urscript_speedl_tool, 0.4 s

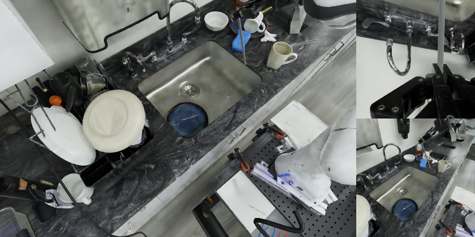R 196 408 594, -63 69 36, -51 -2 -86, 7. Camera 774, 0 89 45, 100 0 0

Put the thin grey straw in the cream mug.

speedl(in_tool([0.078, -0.262, -0.038, 0.24, 0.02, 0.20]), a=5)
rq_move(255)
